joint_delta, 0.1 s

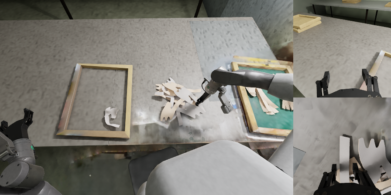R joints 104 66 -129 -99 -65 -59 15, 356 -336 41, -3 9 -100, -32 94 9, 35. L joints 5 25 -36 -131 -41 61 16, 440 492 298, 90 36 -25, 37 -93 0, 72. Camera 131 74 791, 43 -14 -89, -31 -95 0

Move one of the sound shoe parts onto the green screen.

R486491498510492510489465
